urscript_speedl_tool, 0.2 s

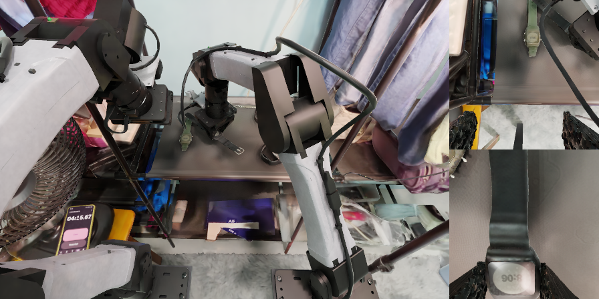R -31 518 491, -6 100 6, 75 0 66, 37. L -154 343 370, 1 87 49, 100 0 -3, 64. Camera 573, -1 77 63, 100 1 0

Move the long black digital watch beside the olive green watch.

speedl(in_tool([-0.015, 0.005, 0.032, 0.20, 0.01, -1.45]), a=5) # right
rq_move(163) # right
speedl(in_tool([0.000, 0.000, 0.000, 0.00, 0.00, 0.00]), a=5) # left
rq_move(77) # left
